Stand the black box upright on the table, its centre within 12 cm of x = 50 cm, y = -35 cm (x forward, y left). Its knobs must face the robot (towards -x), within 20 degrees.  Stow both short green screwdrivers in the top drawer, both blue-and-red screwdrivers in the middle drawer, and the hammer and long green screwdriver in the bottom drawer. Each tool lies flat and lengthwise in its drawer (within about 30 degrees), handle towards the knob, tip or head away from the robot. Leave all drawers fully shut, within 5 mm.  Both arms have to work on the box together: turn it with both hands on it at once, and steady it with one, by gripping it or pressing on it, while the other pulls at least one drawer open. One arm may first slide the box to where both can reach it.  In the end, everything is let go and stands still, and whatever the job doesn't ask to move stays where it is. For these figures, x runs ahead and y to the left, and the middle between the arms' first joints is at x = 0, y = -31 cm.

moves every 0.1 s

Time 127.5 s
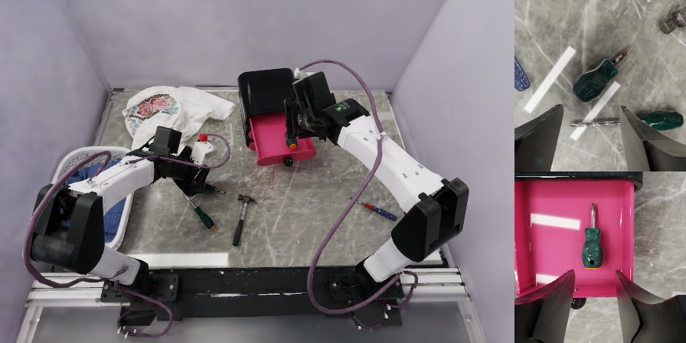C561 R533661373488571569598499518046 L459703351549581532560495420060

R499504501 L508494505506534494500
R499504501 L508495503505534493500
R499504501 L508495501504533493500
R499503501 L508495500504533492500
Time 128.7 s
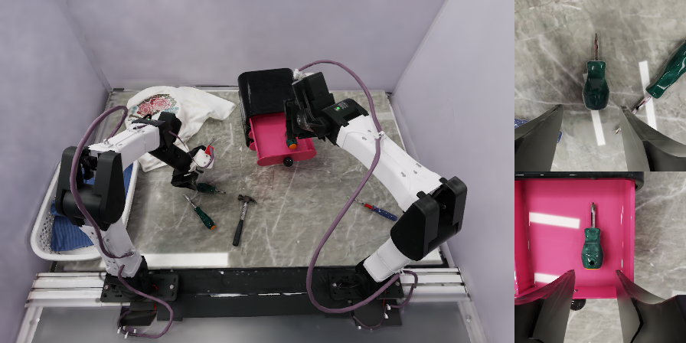C561 R533662373488572569598499518046 L461704353564576490481504402060

L505495494497506492500
L505494497497502493500
L505494499497501493500
L505494500496500493500
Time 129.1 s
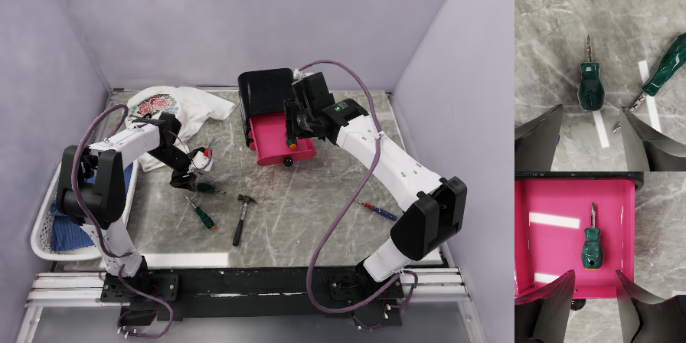C561 R533662373488572569598499518046 L462703352565575487477504403060

L505495500497499494500
L504497500497499495500
L503498499498499497500
L502499499
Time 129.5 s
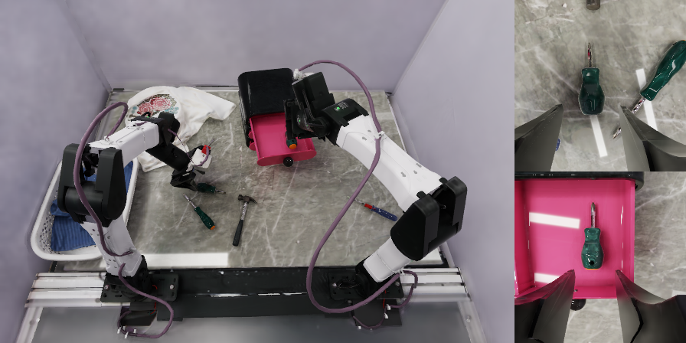C561 R533662373488572569598499518046 L463702352569571486478502403060

hold
hold
hold
hold
L501511501501497501500
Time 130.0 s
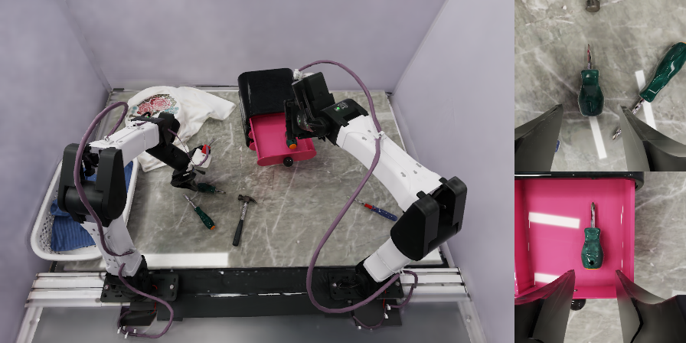C561 R533662373488572569598499518046 L463702352569571486478502402060

L503519502501494501500
L504526501501493501500
L504527499500492501500
L503519502501494501500
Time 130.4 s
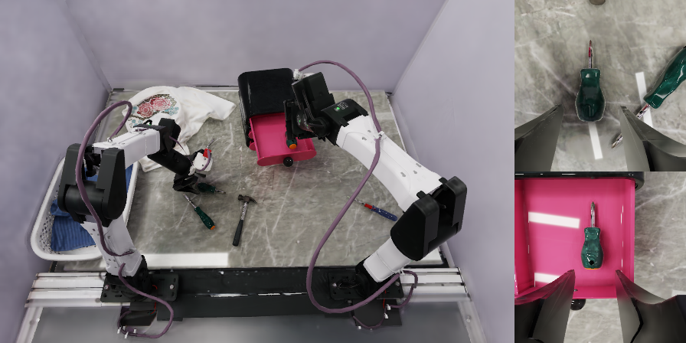C561 R533662373488572569598499518046 L463708352570571490484502401060

L503516502501496500500
L503515501
L503517498
L502518496
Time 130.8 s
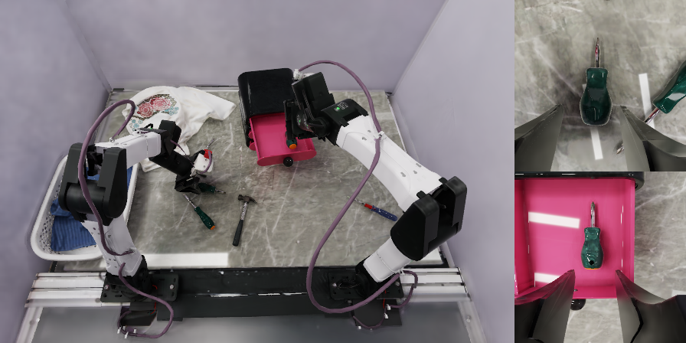C561 R533662373488572569598499518046 L463711353570571492486503401060

L502514496
L502513496
L502513495
L502513494
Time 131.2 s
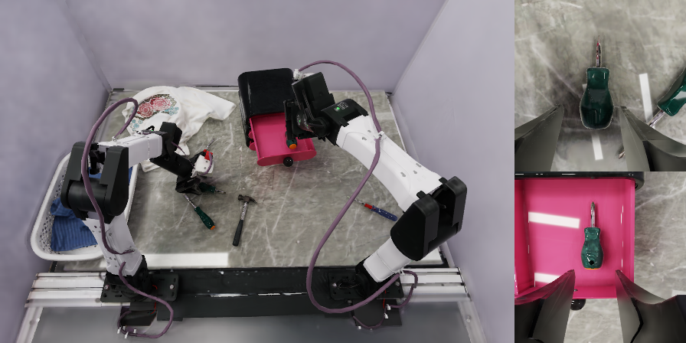C561 R533662373488572569598499518046 L463713354570571492486503401060

L502512494
L502509495
L502507495
L502506494
